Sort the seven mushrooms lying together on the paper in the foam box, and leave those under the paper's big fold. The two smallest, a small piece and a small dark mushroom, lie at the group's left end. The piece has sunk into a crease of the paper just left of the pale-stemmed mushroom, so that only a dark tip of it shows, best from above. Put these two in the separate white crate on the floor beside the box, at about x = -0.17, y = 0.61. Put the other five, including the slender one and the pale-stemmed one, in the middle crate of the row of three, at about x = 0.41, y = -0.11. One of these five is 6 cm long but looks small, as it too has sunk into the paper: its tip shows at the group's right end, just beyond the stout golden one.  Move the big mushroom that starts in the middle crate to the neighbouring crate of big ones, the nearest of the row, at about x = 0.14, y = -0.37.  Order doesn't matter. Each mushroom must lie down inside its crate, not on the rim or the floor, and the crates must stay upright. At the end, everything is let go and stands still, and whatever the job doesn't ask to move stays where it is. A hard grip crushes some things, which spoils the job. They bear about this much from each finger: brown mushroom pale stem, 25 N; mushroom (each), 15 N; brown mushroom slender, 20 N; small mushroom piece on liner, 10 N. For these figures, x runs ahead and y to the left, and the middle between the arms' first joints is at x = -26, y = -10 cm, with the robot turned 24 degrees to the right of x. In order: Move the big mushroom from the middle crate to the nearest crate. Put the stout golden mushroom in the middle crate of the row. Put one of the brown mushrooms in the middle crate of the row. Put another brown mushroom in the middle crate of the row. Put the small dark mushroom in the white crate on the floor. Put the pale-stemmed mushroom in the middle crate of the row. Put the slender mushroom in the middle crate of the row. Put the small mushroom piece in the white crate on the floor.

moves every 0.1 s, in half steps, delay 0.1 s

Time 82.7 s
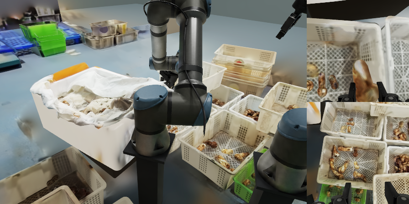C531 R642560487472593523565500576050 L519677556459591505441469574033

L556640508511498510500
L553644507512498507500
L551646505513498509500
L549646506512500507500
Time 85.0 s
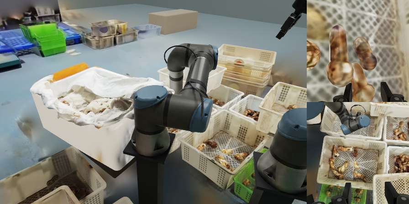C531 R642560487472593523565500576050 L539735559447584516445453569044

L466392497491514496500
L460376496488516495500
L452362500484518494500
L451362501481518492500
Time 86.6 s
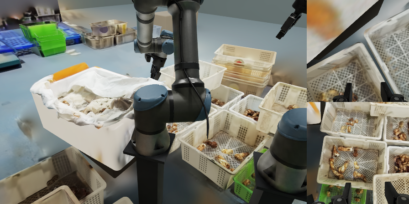C531 R642560487472593523565500576050 L497646555471596497480497598044

L411376482493522487492
L407382477493524487500
L403396470493524487500
L402408464495526489500
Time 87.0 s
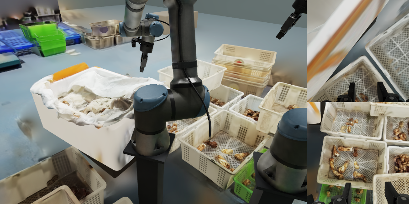C531 R642560487472593523565500576050 L481625551478597495495504600035

L395430453497526490500
L388444445497526490500
L381464434498526492500
L376472429500528492500
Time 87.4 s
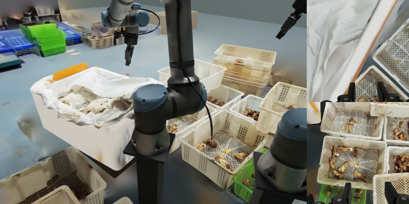C531 R642560487472593523565500576050 L461613542483599496512506599035

L373484426502528491500
L373488424502528491500
L374494423502528493500
L374498421503528495500
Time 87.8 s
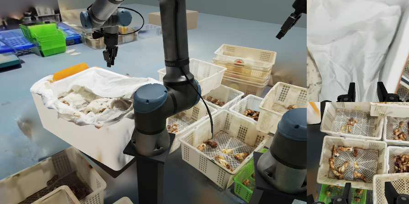C531 R642560487472593523565500576050 L435610527489599499533505594035

L374502421503528495500
L374504421503528497500
L374508423503528497500
L374514423503528497500
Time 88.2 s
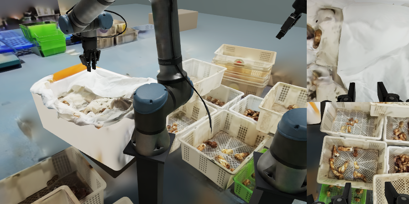C531 R642560487472593523565500576050 L415611514491600502547502588035

L374526423503526497500
L375532425505526497500
L390550436506524498500
L403562447504522499500
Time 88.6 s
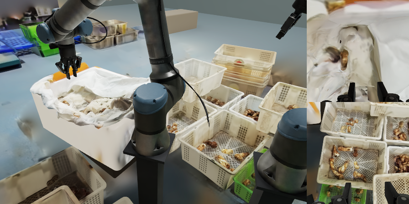C531 R642560487472593523565500576050 L389618499494600506563499578035

L438576469502512499500
L463580485502506499500
L485562500
L494544500
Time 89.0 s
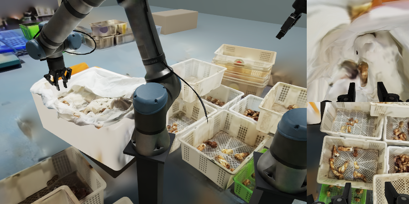C531 R642560487472593523565500576050 L381630495494600508568498574035

L498518501
L500508500
hold
hold
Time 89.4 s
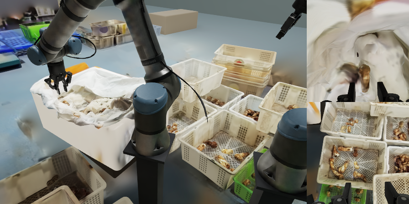C531 R642560487472593523565500576050 L381634495495600508568498574035

L498508501
L498518501
L499542502500502500500
L499558502
L499564504
L500560506
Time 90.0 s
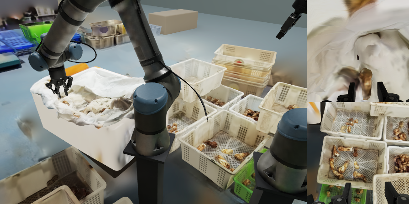C531 R642560487472593523565500576050 L380641495495600508568498573035

L500550506
L499542504
L501528502
L502522501
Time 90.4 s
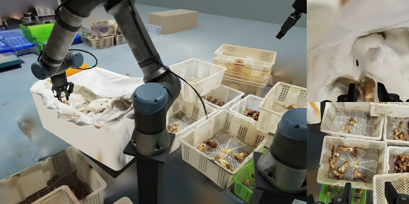C531 R642560487472593523565500576050 L379650496495600508568498573035

L502512501500502500490
L501506502500502500490
L501500502500502500490
hold
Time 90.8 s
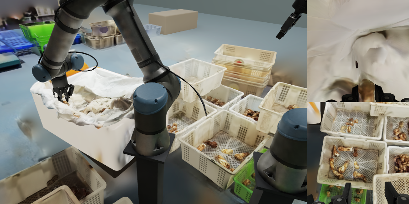C531 R642560487472593523565500576050 L380652496495600508569498573025

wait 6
L500494500
L500486500
L501472498
L501462498
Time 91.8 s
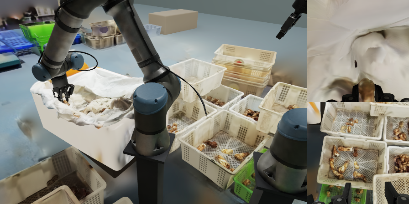C531 R642560487472593523565500576050 L380651496495600508569498572025

L501442496
L502428493
L500420494
L502426493
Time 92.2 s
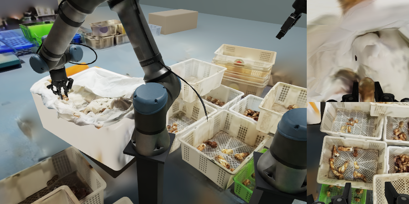C531 R642560487472593523565500576050 L381641496495600508569498572025

L500446494
L500462494
L497482497
L498490499
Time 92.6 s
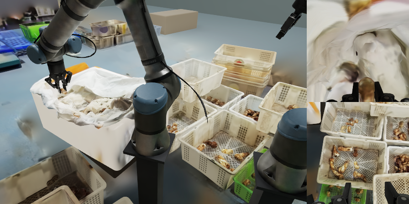C531 R642560487472593523565500576050 L381632495495600508569498572025

hold
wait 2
L506490500
L515482502498498501500
L537462509498496501500
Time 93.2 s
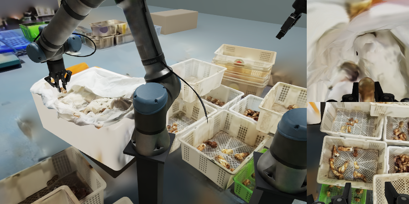C531 R642560487472593523565500576050 L381630495495600508569498572025

L554448515498494499500
L581432526498492499500
L596428535498490499500
L614434547496490501500
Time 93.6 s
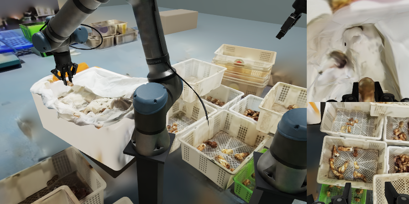C531 R642560487472593523565500576050 L392621498495600506566498575025

L618446554496492501500
L624462563496492501500
L625468566496492501500
L628478570496492501500
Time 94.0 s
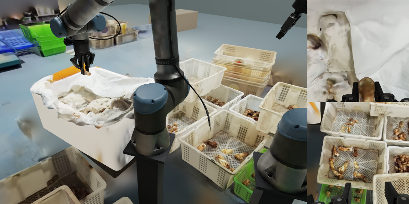C531 R642560487472593523565500576050 L414611509495600504561500579025

L628482572496492501500
L627486574497492503500
L627488574497492503500
L629496574497494503500
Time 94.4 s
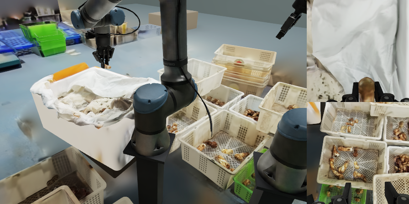C531 R642560487472593523565500576050 L438608522493600501557503582025

L628504572496494501500
L628514570497494503500
L625520568497492503500
L621540561495492505500
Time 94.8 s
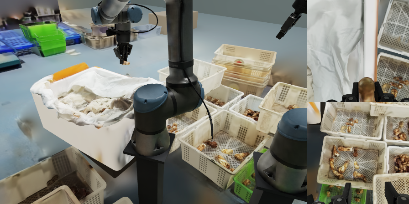C531 R642560487472593523565500576050 L462609535492600499554505584025

L616552554495494505500
L608578542498494507500
L602590535500496506500
L597608524498494507500
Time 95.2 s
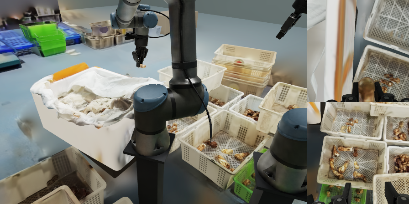C531 R642560487472593523565500576050 L483619545489599497550508586025

L594614519498496507500
L588622512498496509500
L586624511498496509500
L583626507496496509500
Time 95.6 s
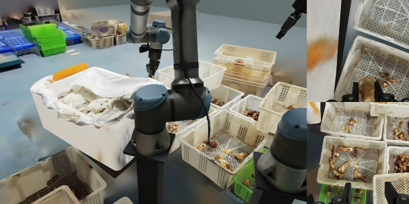C531 R642560487472593523565500576050 L500640549484599496547511588025

L583628507498496509500
L580628506499496511500
L580628506501496510500
L576628505501496510500
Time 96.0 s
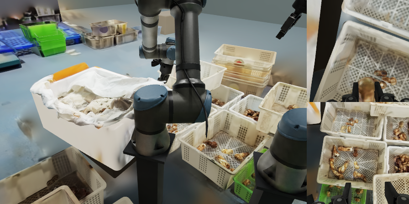C531 R642560487472593523565500576050 L515663550478597495544515589025

L575628503503496510500
L570628500502496508500
L567628497504498507500
L563632494505498505500
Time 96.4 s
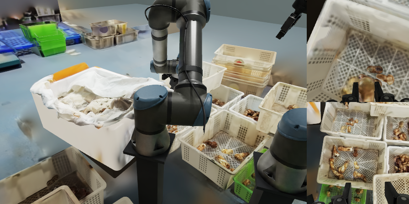C531 R642560487472593523565500576050 L529686551473596496541516590025

L564636492508498506500
L562638492507496504500
L560638491507498504500
L554634492506498500500
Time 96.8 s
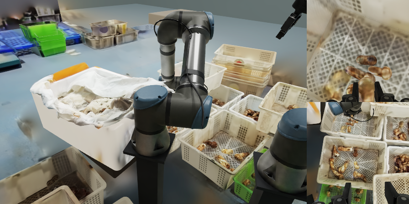C531 R642560487472593523565500576050 L540710550470595500539512591025

L552632493506498500500
L542616495
L536600497
L522568498500498500500
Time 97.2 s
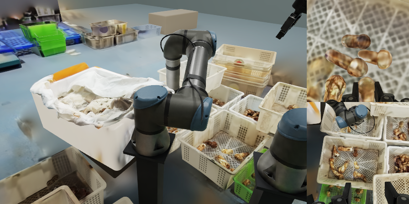C531 R642560487472593523565500576050 L549733549470595503538509592025

L516546498
L507522496500498500511
L503510495498500501511
L499504496498500501511
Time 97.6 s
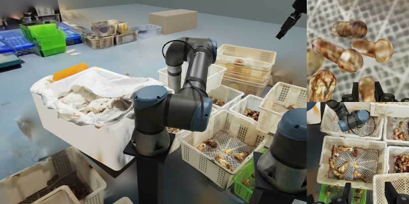C531 R642560487472593523565500576050 L552740549470595503537509593030

hold
hold
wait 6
L496488501502498499500
L492478500502496499500
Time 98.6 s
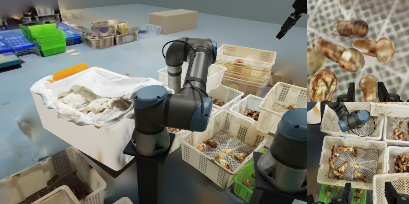C531 R642560487472593523565500576050 L552741549470595502537510592036

L480446501504490501500
L472424503504486501500
L458392505504480501500
L450378507504478501500
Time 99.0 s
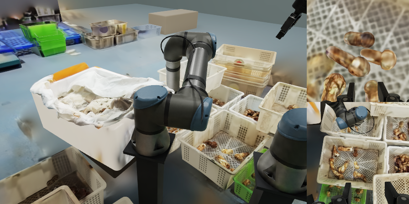C531 R642560487472593523565500576050 L548731549470595502531508595036

L442364509504476501500
L440364509502474501500
L434362509500474500500
L432362510500474500500
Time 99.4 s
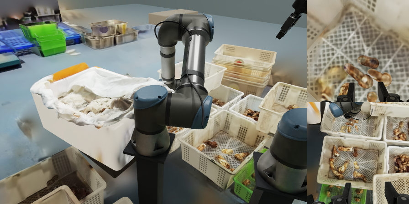C531 R642560487472593523565500576050 L537708550469595498515507599036

L432366508501474498500
L432368508503474497500
L429370504503474497500
L424368501503474497500
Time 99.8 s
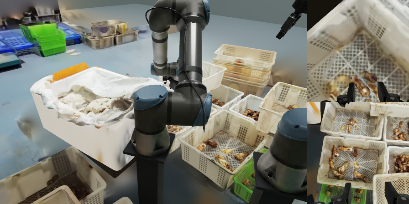C531 R642560487472593523565500576050 L524684551471595494499506600036

L421368500505474495500
L419370499505474495500
L418372497505474497500
L416372495505472497500
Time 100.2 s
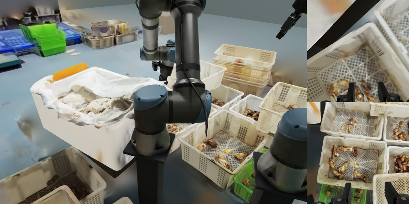C531 R642560487472593523565500576050 L510660551475596492483504598036

L414372494505474497500
L411374492503474497500
L408378489504474499500
L405380486504472499500
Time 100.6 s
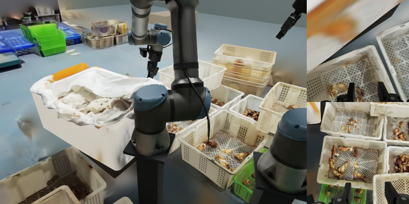C531 R642560487472593523565500576050 L494638549478597490466502594036

L402392480506474500500
L399400477504476501500
L394420466505478503500
L388432459505478503500
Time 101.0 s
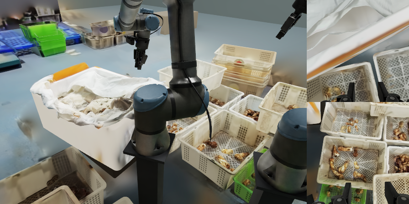C531 R642560487472593523565500576050 L475619546480597489451500587036

L379454447507478504500
L375466440505478505500
L369480433506480507500
L366484432506482509500
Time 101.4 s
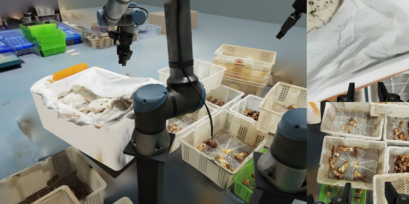C531 R642560487472593523565500576050 L453611536479597489440496580036

L365494428508482508500
L367498427506482509500
L367506427507482511500
L368508429507482511500
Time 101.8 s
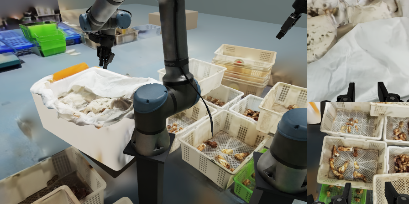C531 R642560487472593523565500576050 L428611523475596491431489572036

L368514429507482513500
L368520431507482511500
L373534434507482511500
L378542437507482511500
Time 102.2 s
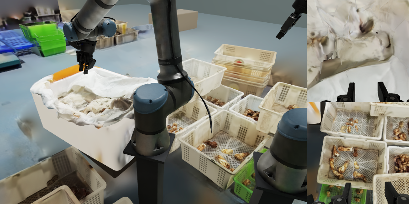C531 R642560487472593523565500576050 L404614511469595492425480563036

L391562446505486511500
L397576453505488511500
L422584469504492507500
L441582478503494503500
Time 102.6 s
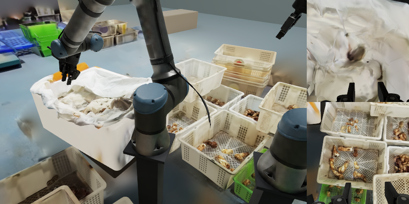C531 R642560487472593523565500576050 L383625501463593493421473555036

L469562492
L481542492
L494516500
L498508499
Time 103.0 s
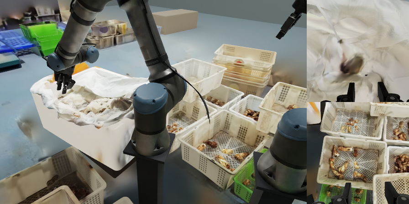C531 R642560487472593523565500576050 L377635499462592493420471553036

hold
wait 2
L498510501
L494518500
L486538495
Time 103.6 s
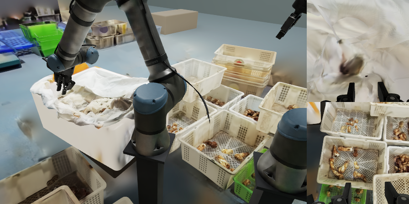C531 R642560487472593523565500576050 L376637499462592493420472553036

L480550495
L476558494
L476556496
L481544497
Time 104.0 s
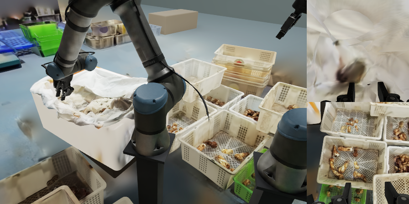C531 R642560487472593523565500576050 L373646498462592493420472553036

L485536498
L487524499
L489520499
L494510500500500500486
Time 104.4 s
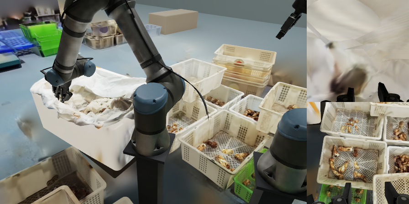C531 R642560487472593523565500576050 L370652498462592493420472553036

L498504499500500500486
L502502499500500500487
hold
hold
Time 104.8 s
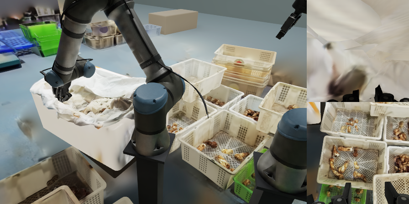C531 R642560487472593523565500576050 L370653498462592493420471553023

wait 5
L502492499
L502486499
L507472502
L509464504
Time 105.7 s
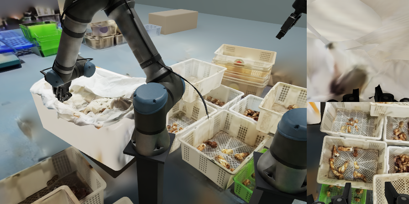C531 R642560487472593523565500576050 L370652497463592493420472553023

L520444505
L526432506
L529424507
L526430506
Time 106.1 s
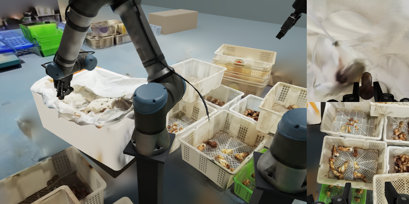C531 R642560487472593523565500576050 L374643498463592493420472553023

L519448503
L513464503
L504484501
L500490500
